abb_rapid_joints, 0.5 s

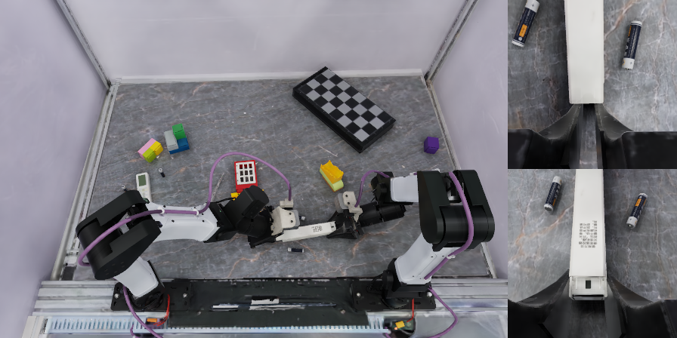R joints 0 96 32 -41 -65 -105, 173 -163 19, -11 91 -40, 99 11 -1, 29. L joints -56 92 37 5 19 21, 154 -10 18, 6 -69 -72, -99 -10 1, 11. Camera -164 13 955, 49 3 -87, 0 -100 -3
T_ROB_R: MoveAbsJ [0.3,96.4,32.0,-40.6,-65.5,-105.2], vmax, fine, tool0;
T_ROB_R: g_MoveTo 29.0;
T_ROB_L: MoveAbsJ [-56.5,92.1,36.7,5.4,19.1,20.6], vmax, fine, tool0;
T_ROB_L: g_MoveTo 10.7;

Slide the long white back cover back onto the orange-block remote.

T_ROB_R: MoveAbsJ [0.2,96.4,32.4,-39.9,-64.0,-104.4], vmax, fine, tool0;
T_ROB_R: g_MoveTo 24.8;
T_ROB_L: MoveAbsJ [-57.5,92.1,38.0,6.9,17.9,19.5], vmax, fine, tool0;
T_ROB_L: g_MoveTo 10.0;
